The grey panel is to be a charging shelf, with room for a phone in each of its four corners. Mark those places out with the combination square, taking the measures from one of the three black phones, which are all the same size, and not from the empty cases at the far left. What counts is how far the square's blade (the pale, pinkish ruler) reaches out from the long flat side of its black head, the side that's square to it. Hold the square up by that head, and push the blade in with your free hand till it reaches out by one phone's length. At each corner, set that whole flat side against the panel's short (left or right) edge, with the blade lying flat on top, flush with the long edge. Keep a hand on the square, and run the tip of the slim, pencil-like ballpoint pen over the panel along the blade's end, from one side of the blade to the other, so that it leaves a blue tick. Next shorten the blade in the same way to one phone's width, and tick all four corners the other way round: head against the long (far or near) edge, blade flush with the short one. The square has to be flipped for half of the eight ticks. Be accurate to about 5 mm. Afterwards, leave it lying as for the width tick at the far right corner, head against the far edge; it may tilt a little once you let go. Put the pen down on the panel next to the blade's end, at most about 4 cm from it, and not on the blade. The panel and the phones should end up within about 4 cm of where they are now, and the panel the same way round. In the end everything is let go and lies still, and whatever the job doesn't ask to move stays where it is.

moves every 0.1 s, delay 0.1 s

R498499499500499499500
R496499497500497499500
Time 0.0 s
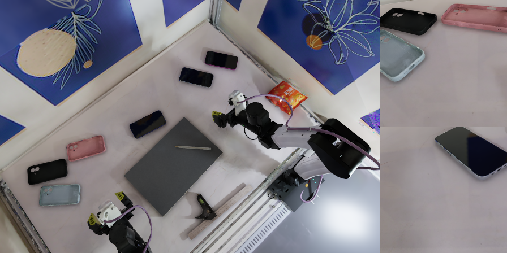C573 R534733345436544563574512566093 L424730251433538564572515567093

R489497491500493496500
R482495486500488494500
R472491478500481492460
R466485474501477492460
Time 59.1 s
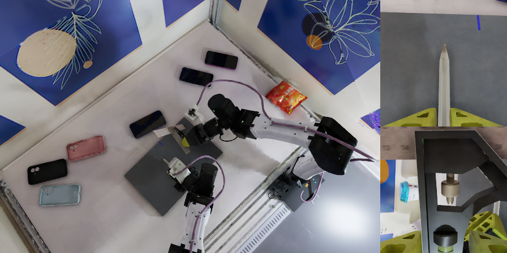C573 R495710300414534462521591535028 L484742284440558555567499574007

R491455473492484535490 L498505496502499504494
R496462472493484531490 L498503495501499504494
R500464472496485528490 L498502494501499504494
R503464474498486525490 L498502493500499504494
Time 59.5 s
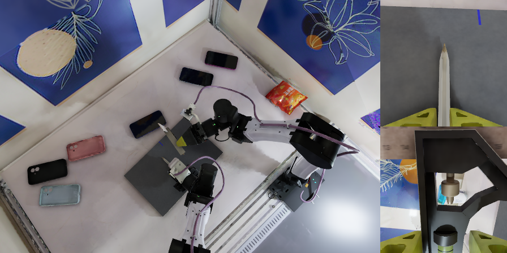C573 R490705297411508455497597523028 L484744285440557556567498574007

R506467477501488522490 L498502492499499504527
R508473479502489518490 L498502492499499504527
R509480481504491514490 L498501492499499504519
R508485483504492512490 L498500493499500503500
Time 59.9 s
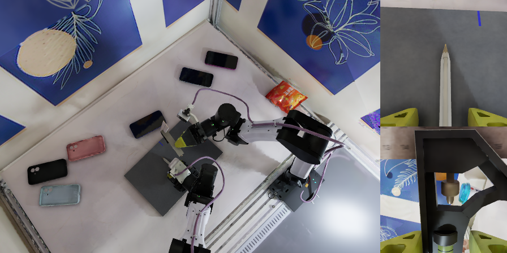C573 R489699295413495450484597518028 L484744284439556556567498574033

R508488484505493510490 L498492495
R507491485505494509490 L498485496
R506493487504495507490 L498477496501500500500
R505494491504497506490 L499470496501501499500
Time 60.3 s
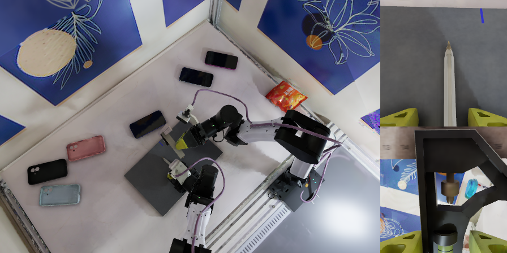C573 R490697292416491447479596518028 L484744284438556556567500574033

R504495496503499505490 L500466495504504494500
R502495499502500504490 L501468494506506490500
R501496501502501503490 L503473493508510485500
R500498502 L504475496511512482500
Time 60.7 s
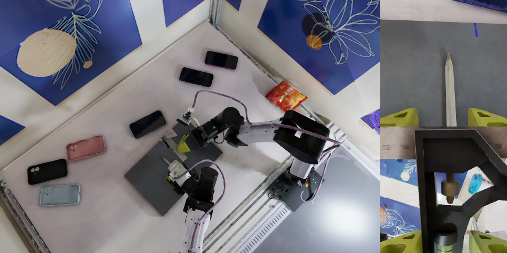C573 R491696290418489443474595520028 L484737282443556560569495572033

L504472499514514479500
R499501502 L506468503516515477500
R499501502 L509464506518516476500
L511462507519517476500
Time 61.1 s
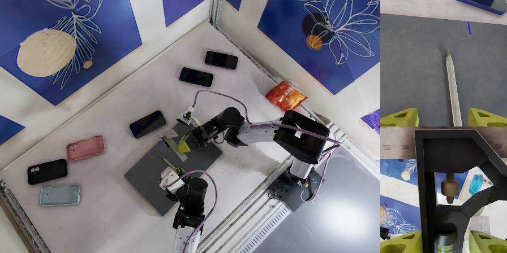C573 R491696290418489443473594520028 L483733278459560569573477564033

L512462507519517476500
L513461506520518477500
L513458507521518477500
L513457506521519477500
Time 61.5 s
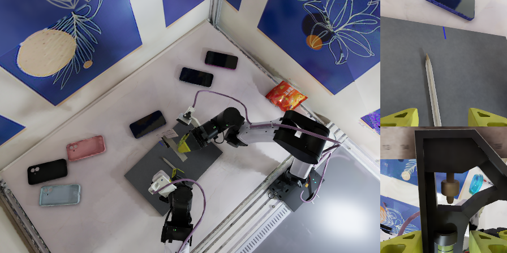C573 R491696290418489443473594520028 L484727278479556580572454551033

L513454506522519476517
L514452506523519476517
L515451505524519476509
L515448504524520476500
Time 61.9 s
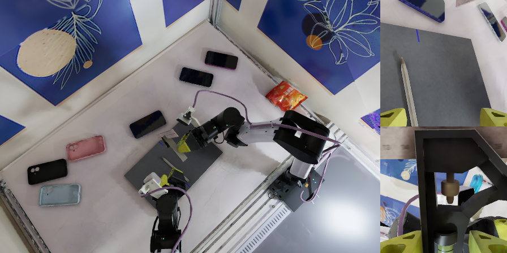C573 R491696290418489443473594521028 L483721278499547588567434536049

L513445503525520476500
L513443502525520477500
L513443501525520478500
L513447500524521479500
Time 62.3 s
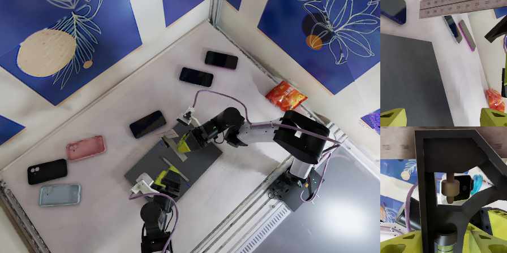C573 R491696290418489444473594521028 L483712280518529594554417516050

L512454499521520481500
L511458497519519483500
L512459496517517487500
L511460496516515489500
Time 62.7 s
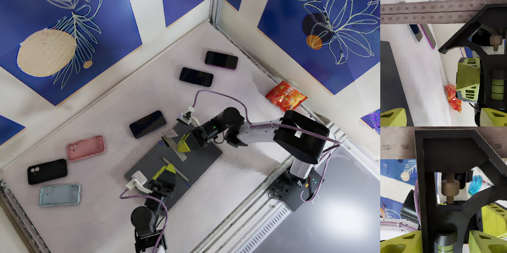C573 R491696290418489444473594521028 L484704281533511594538408497050

L511465498514512493500
L511470501512509495500
L510473503510507497500
L509474503509506498500
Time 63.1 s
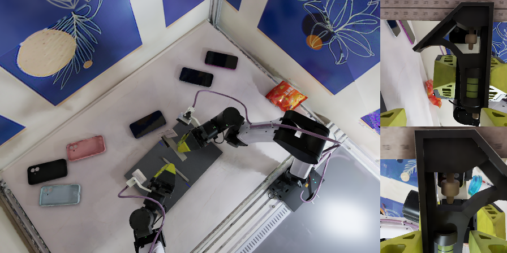C573 R491696290418489444474594521028 L485701282539502592530405489050

L510475504508506499500
L512477504508506500500
L513479505507505500500
L510480503507505500500
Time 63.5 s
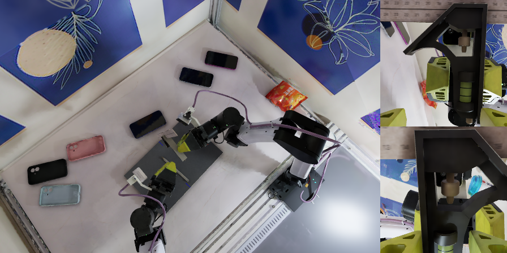C573 R491696290418489444474594521028 L487700283541499591528405487050

L507480502507504500500
L504479502507503500500
L504480501506503500500
L504480501506503500500
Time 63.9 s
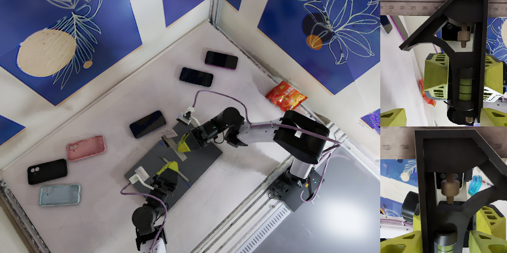C573 R491696290418489444474594521028 L488700283542499591528405486050

L504480501506503500500
L504482500506503501500
L504486499505503501500
L504491498503502501500
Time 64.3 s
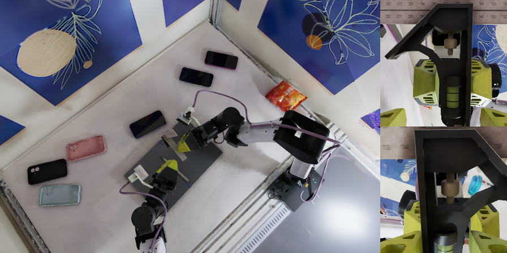C573 R491696290418489444474594521028 L488696284542496591528406483050

L504494498
L503496498
L501496498
L500496499
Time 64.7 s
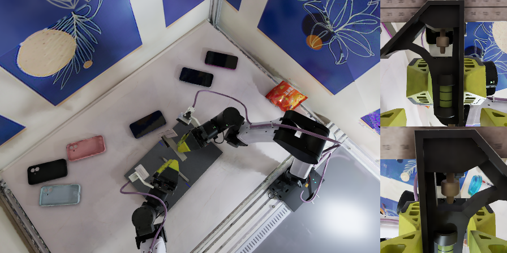C573 R491696290418489444474594521028 L489696284544495590528406481050

L500497499
hold
hold
hold
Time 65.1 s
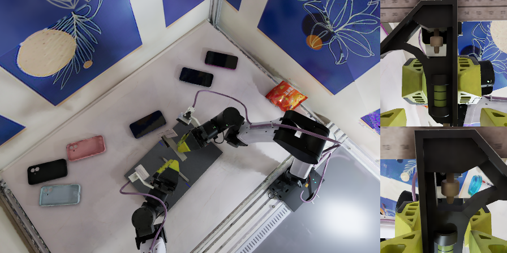C573 R491696290418489444474594521028 L489695284544494590528406480050

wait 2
L501501502
L503501504500501500500
L506501506
L507502508
L507505509
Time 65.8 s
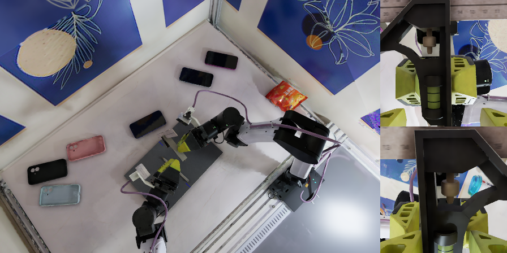C573 R491696290418489444474594521028 L491693284545493589528406478050

L504507509
L502510510498499499500
L503511511
L503512511
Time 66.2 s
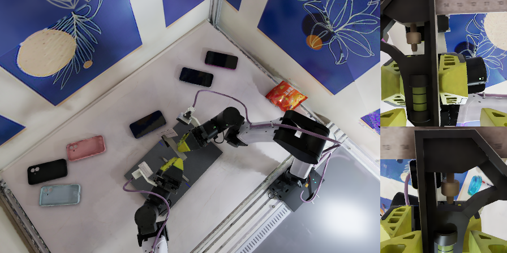C573 R491696291418489444474594521028 L493692285547492588528407476050

R500499498 L503512509497500499500
R500499496 L503512507
R500499496 L503512507
R500500496 L503512507497500499500
R500500496 L503512507497500499500
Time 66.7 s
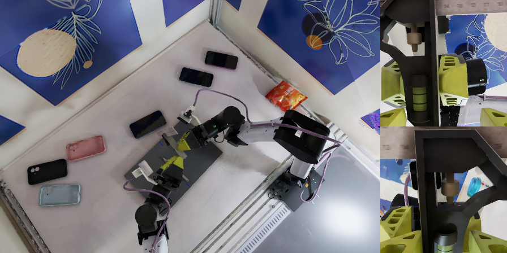C573 R491696292417489445474594521028 L492692286546491588528407476050

R500500495 L503512505497500499500
R501499493500497500490 L504512503496501499500
R501499492500497501490 L504511503496501499500
R501499492500497501490 L505511502496501499500
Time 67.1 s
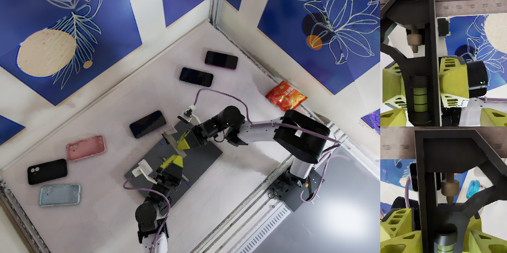C573 R491696293416489447475595521028 L492692287545491589528407476050

R501498492501496501490 L505510502496501499500
R501497492501496501490 L505509502497501500500
R501497492501496501490 L505509501497501500500
R501497492501496501490 L505509501497502500500
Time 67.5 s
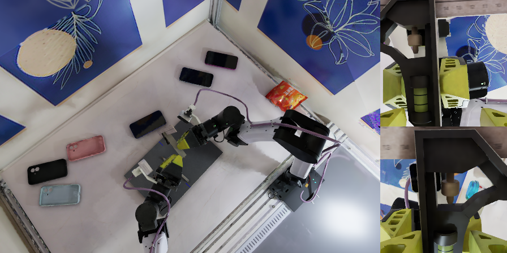C573 R491697293416489447475595521028 L492692287545491589528407476050

R501497492501496501490 L505509501497502500500
R501497492501496501490 L505509501497502500500
R501497492501496501490 L505509502497501500500
R501497492501496501490 L505509502497501499500
R501497492501496501490 L505509502497501500500
R501497492501496501490 L505509501497502500500
R501497492501496501490 L505509501496502500500
R501497492501496501490 L505509501496502500500
R501497492501496501490 L505509502496502499500
R501497492501496501490 L505509502496502499500
R501497492501496501490 L505509503496502499500
R501497492501496501490 L505510503496502499500
R501497492501496501490 L505509503496502499500
R501497491501496501490 L505509503496502499500
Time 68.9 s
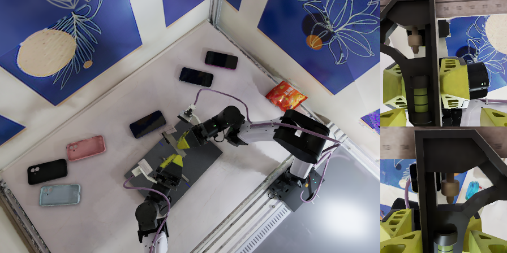C573 R491697293415489448475595521028 L492692288545491589528407476050

R501497491501496501490 L505509502496502499500
R501497491501496501490 L505509502496502499500
R501497490501496501490 L505509502496502499500
R501497490501496501490 L505510502496502499500
R501497490501496501490 L505510502496502499500
R501497490501496501490 L505509502496502499500
R501497490501496501490 L505509502496502499500
R501497490501496501490 L505509502496503499500
R501497490501496501490 L505509502496503499500
R501497490501496501490 L505509501496503499500
R502497490501495501490 L505509501496503499500
R502497489501495501490 L505509501496503499500
R502497489501495501490 L505509501496503499500
R501497489501495501490 L506509501496503499500
R501497489501495501490 L506510501496503499500
R502497489501495501490 L506510501496503499500
R502497489501495501490 L506510501496503499500
R502497489501495501490 L506510501496503499500
R502497489501495501490 L506510501496503499500
R502497489501495501490 L506510501496503499500
R502497489501495501490 L506510500496503499500
R502497489501495501490 L506509501496503499500
R502497489501495501490 L506509501496503499500
R502497489501495501490 L506510501496503499500
R502497489501495501490 L506509500496503499500
R502497489501495501490 L506509500496503499500
R502497489501495501490 L506510501496503499500
R502497489501495501490 L506510501496503499500
R502497489501495501490 L506509501496503499500
R502497489501495501490 L506509500496503499500
R502497489501495501490 L506509500496503499500
R502497489501495501490 L505510499496503499500
R502497489501495501490 L504509498496503499500
R502497489501495501490 L501509497496503499500
R502497489501495501490 L499509495496503499500
R502497489501495501490 L498509494496503499500
R502497490501495501490 L496509492496503499519
R502497491501496501490 L495509491496502499519
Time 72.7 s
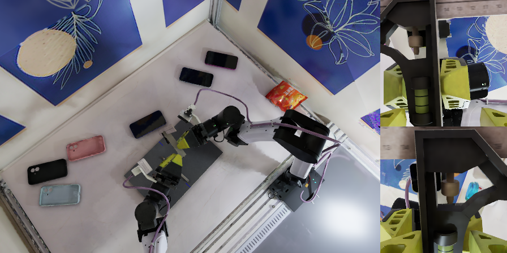C573 R490697293415489448475595520028 L491692288545491589528407476054

R502497494501497501490 L495509491496502499510
R501496506 L494509492496501499500
R500496509501503502490 L494508493496500499500
R499496510500504502490 L495508493496500499500
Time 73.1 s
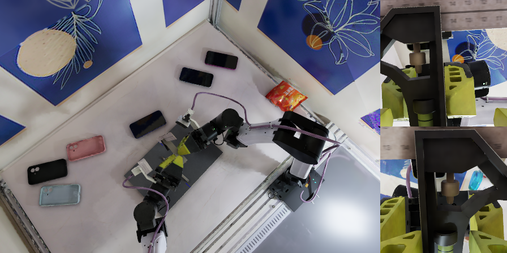C573 R491697288419490442474595519028 L492693287548491587528407476068

R499496510500504502490 L495508494496500499500
R499497509500504501490 L494508494496499499500
R498498508500503501490 L494508494496499499500
R498498508500503500490 L494507494497499499500
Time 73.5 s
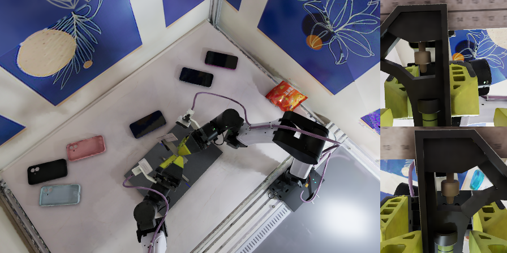C573 R491696288420489441473594519028 L492693287549492587527407476068

R498498507500503500490 L494504495
R498498505 L496499496
R498498503 L499496498
R498499503 L500496499
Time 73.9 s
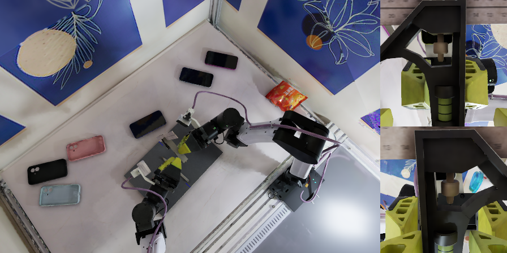C573 R491696289419489442473594520028 L491695286548494588527406479068

R498499502
R498499502
hold
hold
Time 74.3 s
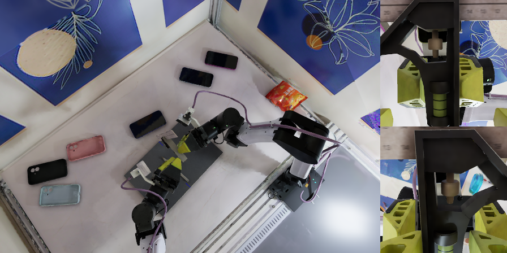C573 R491696290418489443473594520028 L491695286548494588527406479068

hold
hold
hold
hold
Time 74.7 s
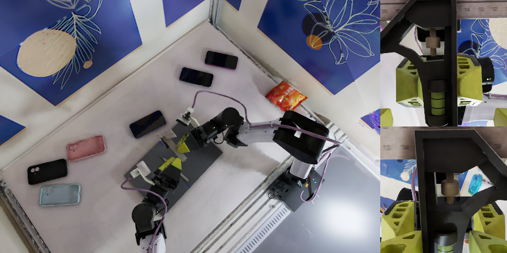C573 R491696290418489444474595520028 L491695286548494588527406479068

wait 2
L500501500
L501501500500499500500
L503503501500498499500
L504504503
L506503504
L507501507501497499500
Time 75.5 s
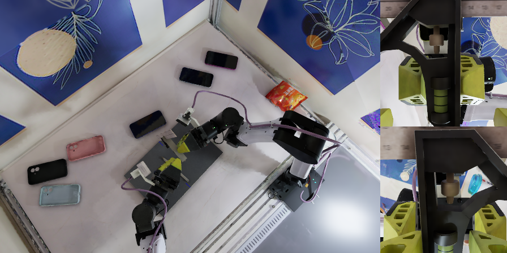C573 R491696290418489444474595520028 L491695285547494588526406480068

L508502507
L507502507
L503502506
L502503506
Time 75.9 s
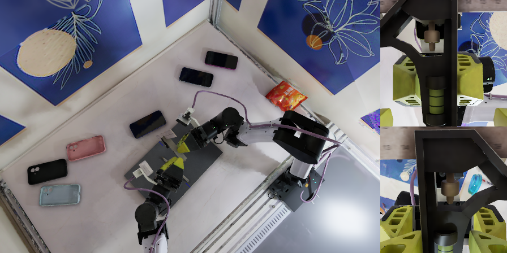C573 R491696290418489444474595520028 L492695286547494588526406479068

L502503505
L502503505
L503503505
L502502504
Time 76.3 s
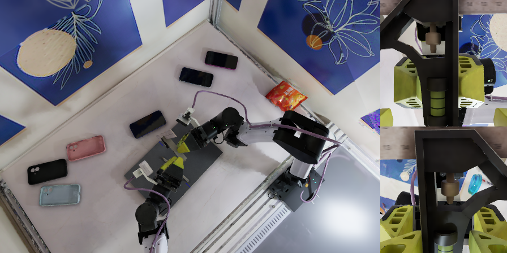C573 R491696290418489444474595520028 L492695286546494589526406480068

L501500503
L500498502
L500498502
L500498501
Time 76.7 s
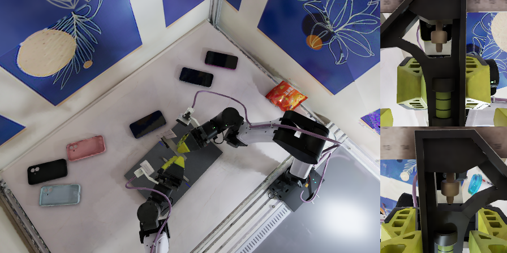C573 R491696290418489444474595520028 L493696287545494589526406480068

hold
L500498501
L500498501
L500498501
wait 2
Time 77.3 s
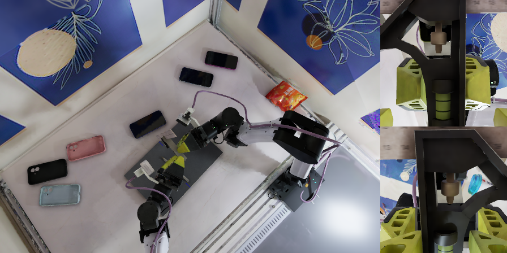C573 R491696290418489444474595520028 L493696287545493589526406480068

hold
hold
hold
L500500500500501500460
L500501500500501500460
